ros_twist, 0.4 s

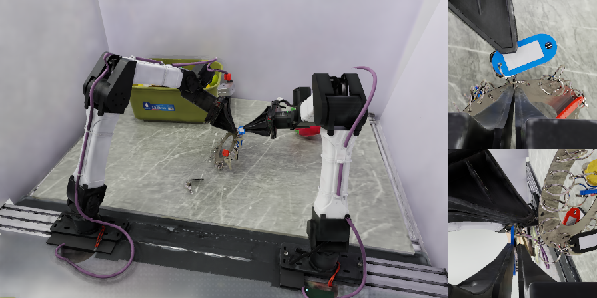R 364 -75 143, 5 98 -20, -3 -19 -98, 4. L 358 -29 136, -18 -89 -41, -98 20 0, 2. Camera -452 -143 705, 77 14 -62, 17 -98 0

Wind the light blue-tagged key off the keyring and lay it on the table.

right_twist: {linear: {x: -0.002, y: -0.006, z: 0.002}, angular: {x: -0.04, y: -0.35, z: 0.06}}
right_gripper: {position: 0.000}
left_twist: {linear: {x: 0.001, y: -0.001, z: 0.001}, angular: {x: 0.00, y: 0.00, z: 0.00}}
left_gripper: {position: 0.000}
